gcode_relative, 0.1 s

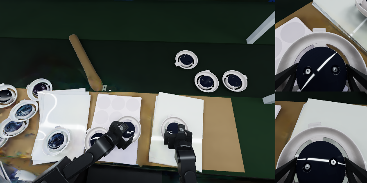R 378 -295 64, 69 8 -72, 10 -99 -1, 87. L 368 -46 66, 51 -50 -70, -71 -71 -1, 87. Camera 304 -127 816, 35 5 -93, 6 -100 -3

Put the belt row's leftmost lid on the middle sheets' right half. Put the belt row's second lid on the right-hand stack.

T1 G91 G1 X-10.7 Y-5.8 Z-0.6 A-0.1 B0.1 C-0.6 S79.5
T2 G91 G1 X-12.1 Y-2.2 Z-1.0 A-0.2 B0.1 C-1.0 S79.9
